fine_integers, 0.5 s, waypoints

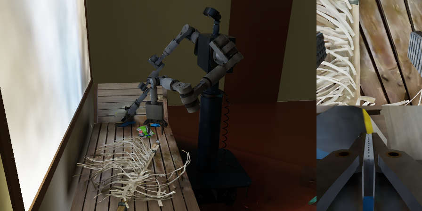R 577 -308 33, 60 -18 -78, -16 -98 10, 0. L 371 297 199, -6 -16 -99, -94 34 0, 71. Camera 509 1777 909, -10 -93 -34, -99 10 0
57720,-30756,3251,28245,-1721,9771,0,37088,29704,19853,17209,-24562,1514,7062

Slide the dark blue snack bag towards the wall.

56803,-28830,2679,28920,-1106,9999,0,37100,29704,19867,17223,-24553,1516,7027
